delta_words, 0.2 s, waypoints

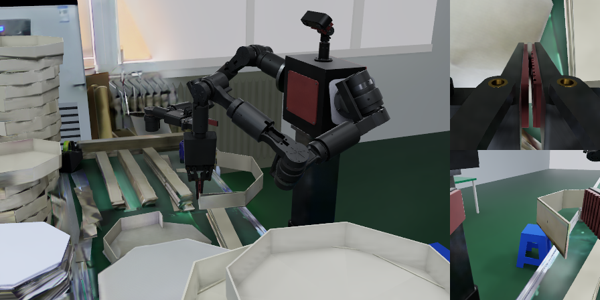R -61 604 1925, 74 0 -67, -67 1 -74, 84. L -82 684 1470, -4 97 23, 99 1 13, 2. Camera 920, 0 34 94, 100 0 0

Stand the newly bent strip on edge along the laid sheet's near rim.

R right 0 open 1 L left 50 down 19 near 7 tipaway 2 ccw 6 close 2
